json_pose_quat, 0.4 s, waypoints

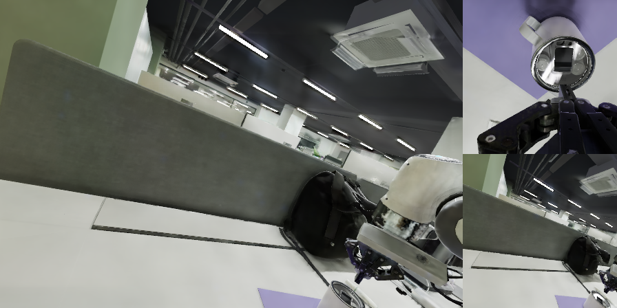R 525 -80 160, 12 -21 -97, 86 52 -1, 0. Camera 300 511 400, 89 -44 -14, -36 -85 38
{"arm": {"position": [0.525, -0.080, 0.160], "rotation": [0.105, 0.488, 0.864, -0.062], "gripper": 0.000}}

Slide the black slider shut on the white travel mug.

{"arm": {"position": [0.532, -0.083, 0.115], "rotation": [0.114, 0.476, 0.870, -0.064]}}
